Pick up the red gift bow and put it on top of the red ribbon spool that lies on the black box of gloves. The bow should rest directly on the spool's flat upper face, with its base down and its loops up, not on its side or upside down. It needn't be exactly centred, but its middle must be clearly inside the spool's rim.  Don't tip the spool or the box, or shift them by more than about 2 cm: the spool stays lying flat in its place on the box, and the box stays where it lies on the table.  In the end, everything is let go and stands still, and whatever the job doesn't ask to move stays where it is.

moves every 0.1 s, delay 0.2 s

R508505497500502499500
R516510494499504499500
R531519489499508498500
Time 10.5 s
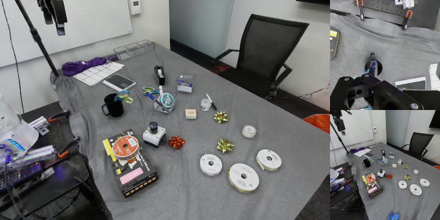C542 R406546397475597501430481569088e321480336

R543526484498512497500
R556535478497516497500
R565541475496518496500
R572545473496520496500
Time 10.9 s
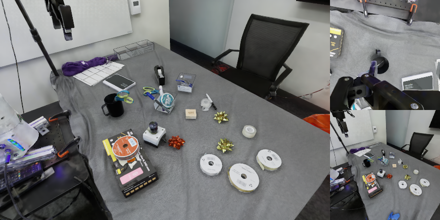C542 R416552395478597503436483575088e325478339

R576547472495521496500
R578548471495522496500
R581546470494522496500
R583545470494522496500
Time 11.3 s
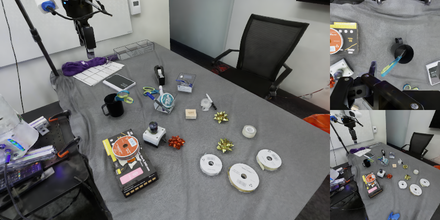C542 R436566387483598506452487586088e336475346

R584544471494522496500
R585546472495522496500
R584547474496523496500
R583550476497523496500
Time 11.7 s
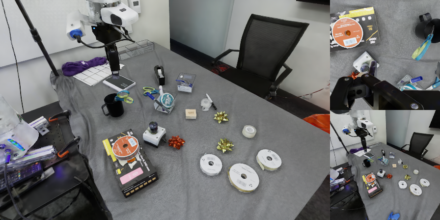C542 R458580378489599504470493595088e353475355

R582553476497523496500
R580557477496523496500
R578561478496523496500
R573567480496522496500
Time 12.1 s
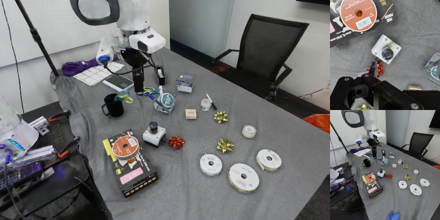C542 R479595371494600503492496600088e373481363

R568572481497521495500
R558572484498515497500
R549571487499510498500
R538562492500505499500
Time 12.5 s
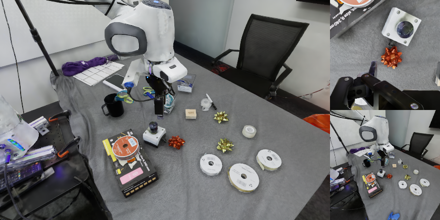C542 R496616365499600500511500599088e392492370

R530554497500503499500
R522539500
R517528502
R514514503
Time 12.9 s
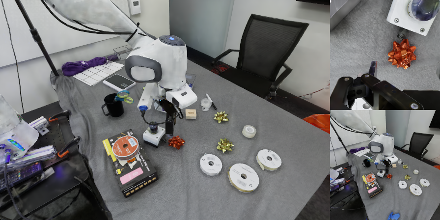C542 R502635362498600498515502599088e403503373

R512504503503500498500
R510499502503500498500
R509497502503500498500
R508497502
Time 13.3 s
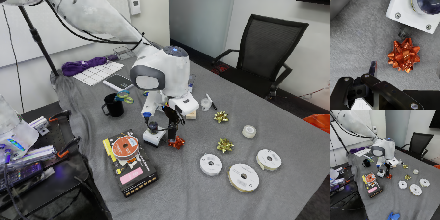C542 R504639362498600498516502599088e407507373

R507498503
R506498502
R504499501
hold
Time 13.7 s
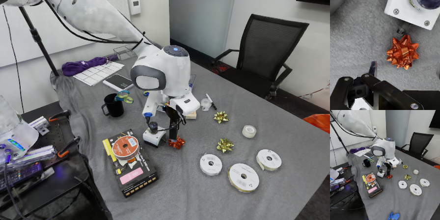C542 R505638363499600500516500599088e407507373

hold
hold
hold
hold
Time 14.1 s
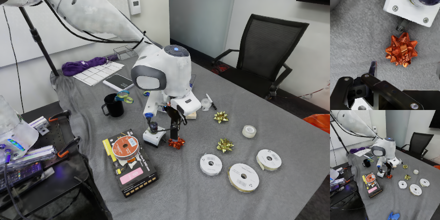C542 R506638363500600500516500599088e407508372

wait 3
R498509501
R496518502
R495527502
R494531502
R495526500
R497521499
R498516499
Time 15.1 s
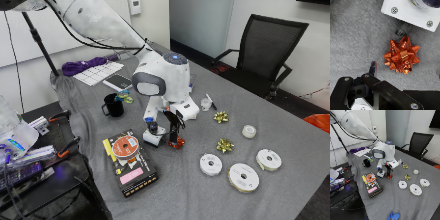C542 R505647364500600500516500599088e410511373

R500512500
R501510500
R501509500
R501509500
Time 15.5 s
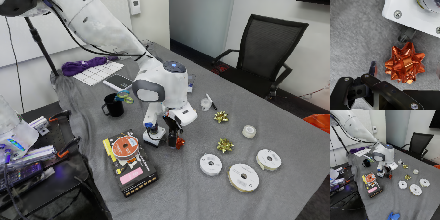C542 R504651363500600500516500599088e411514373

R501509500
R501509500
R501507500500500500460
R501504500500500500460
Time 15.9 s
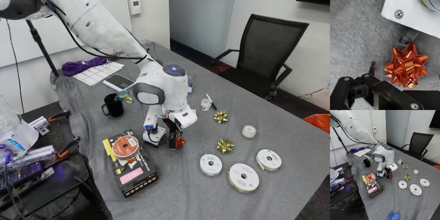C542 R504654363500600500516500599088e412515373

R501501500500500500460
R501500501500500500460
R501499501500500500460
R500500500500500500460
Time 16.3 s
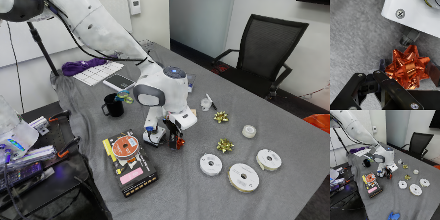C542 R504655363500600500516500599056e413516373

R499500500500500500460
R499500500500500500465
R499500500500500500472
R499500500500500500473
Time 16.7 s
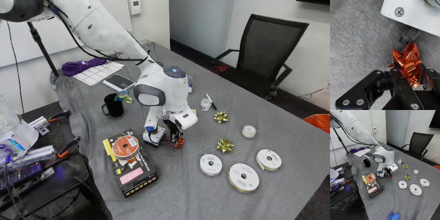C542 R505655363500600500516500599028e413516373

R499500500500500500473
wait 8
R499490499
R499480500
R499464500
R498449499
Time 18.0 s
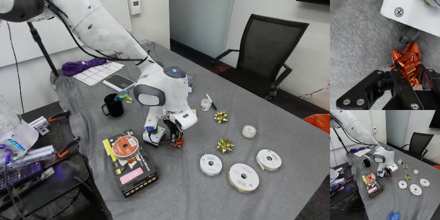C542 R505654364500600500516500599027e412515373

R493432498
R488421497499500503490
R471416492498501503490
R457417489498501503490
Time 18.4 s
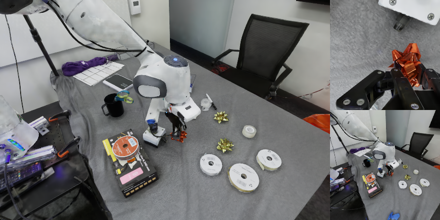C542 R508640364502600501515498599027e407508372

R433438482498502504490
R414458477499502504490
R401479473499502504490
R396490472499501503490
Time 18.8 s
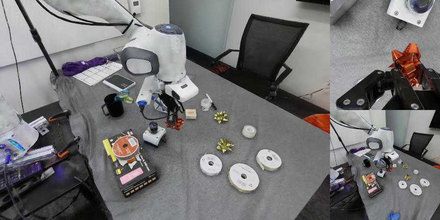C542 R499620359502600501515499599027e395495369

R402496475
R410499479
R425503485
R437507488
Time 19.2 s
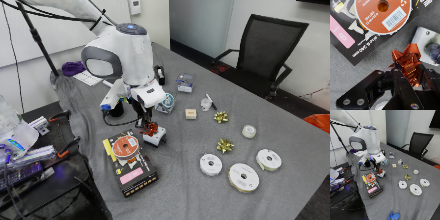C542 R473620350499600499516501599026e381484363

R456511493
R470514496
R483509498
R491504499
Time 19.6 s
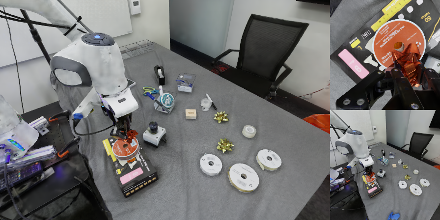C542 R458624347499600500517500599026e373480360

R496500499
R498498499
R498498499
R498498499
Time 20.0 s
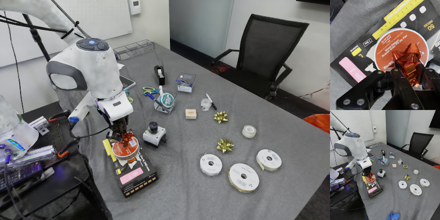C542 R457625346499600500516500599026e373480360

R498498500
R498498501
R499498501
hold
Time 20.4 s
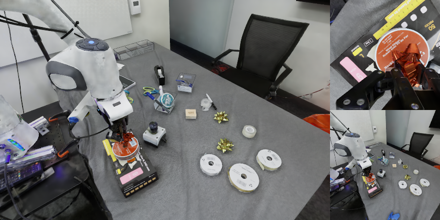C542 R456625346499600500516500599026e373480360

hold
hold
hold
hold
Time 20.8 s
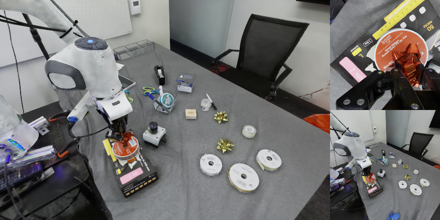C542 R456625346499600500516500599026e372479359

R500506499
R500510499
R500513499
R501515499
R503516500
R504517500
R504517501
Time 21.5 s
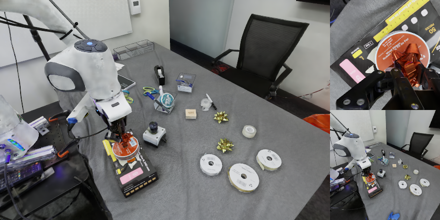C542 R455627346499600499515501599026e373480360

R504514502
R504513502
R505511502
R505509502501501499540
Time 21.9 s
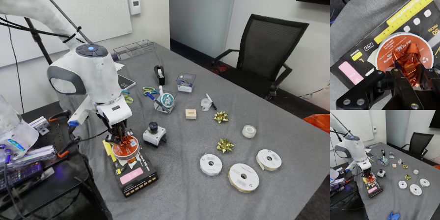C542 R455629346499600499515501599026e375481361

R505508502501501499540
R505507501501501500540
R504507501500501500540
R504507501500502500540
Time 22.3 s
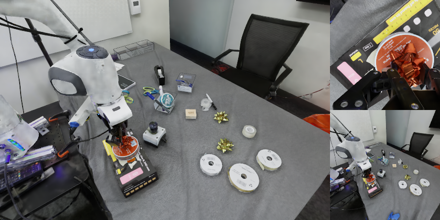C542 R455630346499600499515501599049e376481361

R504506500500501500535
R504505500500501500525
R504502499500501500516
R504500499500500500506
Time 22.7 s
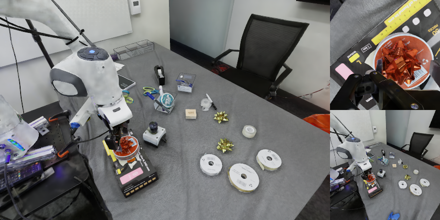C542 R455632346499600500516501599082e377482362

R503499499
hold
hold
R498499501
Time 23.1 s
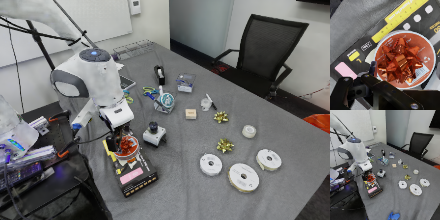C542 R457632346500600499516501599089e378482362

R498499501
R498499501
R498499501
R498499501
R498499501
R498499501
R498499501
R498499501
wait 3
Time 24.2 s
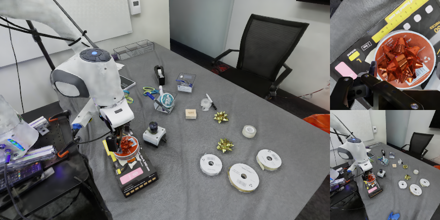C542 R456632346499600500516501599089e377482361

R500491501
R500484501
R500469500
R500458499
R499449498
R499445499
R499452499
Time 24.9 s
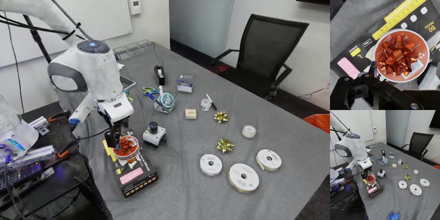C542 R456623346499600500514500599089e371479359

R499460499
R499476499
R499488498
R499497497498502500500
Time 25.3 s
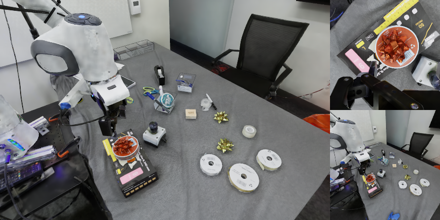C542 R456610347500600502514498599089e361476354

R500501496498502501500
R500502496497502501500
R500502496497502500500
R501501497
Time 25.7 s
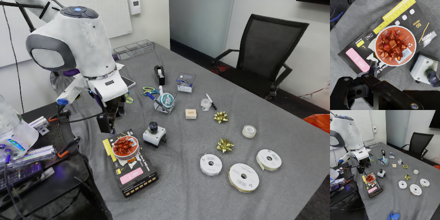C542 R456609347500600502515498599089e359476353

R501501499
hold
hold
hold
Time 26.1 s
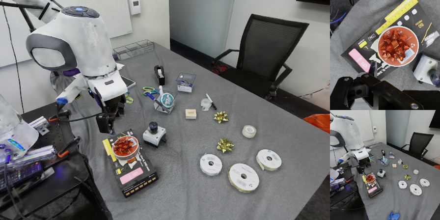C542 R456609346499600500516501599089e359476353

hold
hold
hold
hold
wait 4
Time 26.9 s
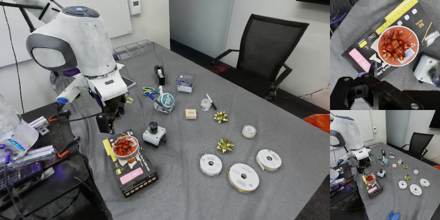C542 R456609346500600499516501599089e359476353

hold
hold
hold
hold
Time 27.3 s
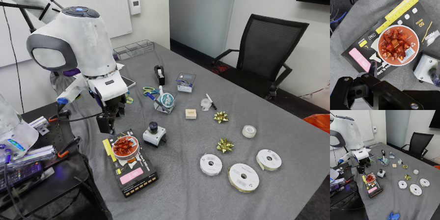C542 R456609346500600499516501599089e359476353

hold
hold
hold
hold
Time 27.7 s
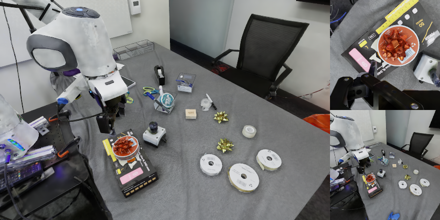C542 R456609346500600499516501599089e359476353

done
